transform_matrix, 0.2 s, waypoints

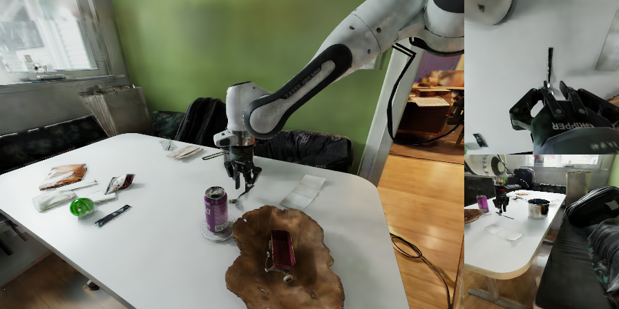R 670 181 45, -3 1 -100, -96 -27 3, 37. Camera 245 564 447, 70 -56 -43, -63 -77 -3
matrix: 0.270 -0.962 -0.033 0.670 -0.963 -0.271 0.014 0.181 -0.022 0.028 -0.999 0.045; gripper: 0.037

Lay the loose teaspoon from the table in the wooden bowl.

matrix: 0.262 -0.965 -0.008 0.678 -0.965 -0.262 0.005 0.182 -0.007 0.006 -1.000 0.020
